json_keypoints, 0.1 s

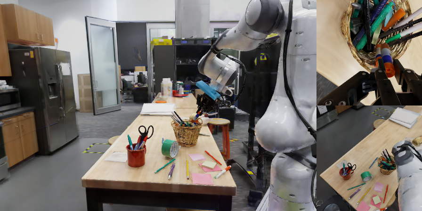R 479 -349 180, 51 5 -86, 85 -14 50, 17. Camera -50 657 421, 63 -76 -18, -77 -64 -1
{"arm": {"points": [418.0, -354.6, 282.6, 463.9, -346.5, 170.5, 495.1, -351.6, 188.9]}}

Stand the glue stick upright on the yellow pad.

{"arm": {"points": [417.9, -353.2, 286.8, 469.8, -346.1, 178.4, 487.0, -348.9, 188.2]}}
